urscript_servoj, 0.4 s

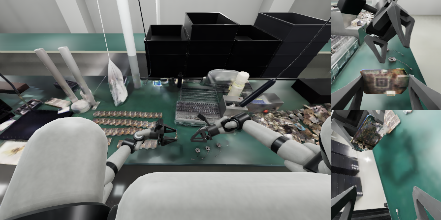R joints -13 42 -30 -92 32 42 -66, 422 -87 101, -15 87 -47, 63 -28 -72, 69. L joints 2 26 -21 -79 15 -26 -74, 435 12 115, -1 -99 -10, -100 1 1, 54. Torso joints 709. Base. Camera 66 61 694, 69 0 -72, 0 -100 0
servoj([-0.2223, 0.7359, -0.5228, -1.6102, 0.5526, 0.7277, -1.1453]) # right
rq_move(60) # right
servoj([0.0374, 0.4558, -0.3578, -1.3747, 0.2682, -0.4529, -1.2950]) # left
rq_move(101) # left
set_torso([0.709])
set_base([0.000, 0.000, 0.0000])

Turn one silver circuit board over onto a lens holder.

servoj([-0.1343, 0.7044, -0.4169, -1.5812, 0.7538, 0.8040, -1.0943]) # right
rq_move(57) # right
servoj([0.0489, 0.3843, -0.3352, -1.2968, 0.3096, -0.5026, -1.3602]) # left
rq_move(131) # left
set_base([0.000, 0.000, 0.0003])
